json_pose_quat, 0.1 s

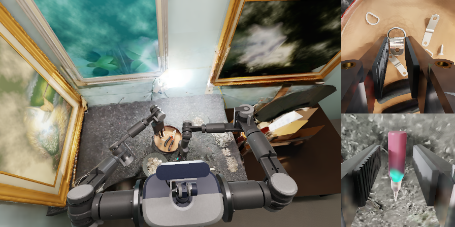R 347 -46 20, -3 9 -100, -93 -37 -1, 32. L 526 89 29, -8 -7 -99, 57 -82 1, 16. Camera -100 41 1290, 55 -3 -84, -7 -100 -1
{"right": {"position": [0.347, -0.046, 0.020], "rotation": [0.028, -0.827, 0.561, 0.037], "gripper": 0.032}, "left": {"position": [0.526, 0.089, 0.029], "rotation": [0.021, 0.953, 0.299, -0.051], "gripper": 0.016}}

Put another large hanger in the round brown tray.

{"right": {"position": [0.347, -0.046, 0.018], "rotation": [0.028, -0.827, 0.560, 0.036], "gripper": 0.031}, "left": {"position": [0.526, 0.089, 0.026], "rotation": [0.017, 0.953, 0.300, -0.049], "gripper": 0.013}}
